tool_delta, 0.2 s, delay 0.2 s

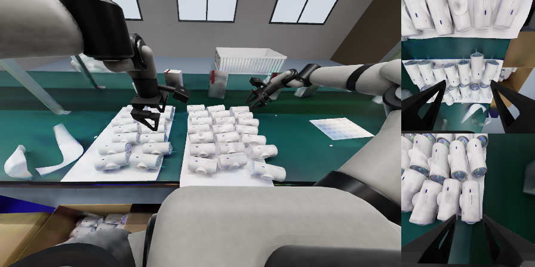R 266 324 525, -60 80 -1, -10 -7 99, 53. L -137 237 293, -1 100 3, -1 3 -100, 89. Base. Camera 390, 1 72 69, 100 -2 0

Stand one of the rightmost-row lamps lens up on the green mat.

R506505514498499499499 L500500500500500500500
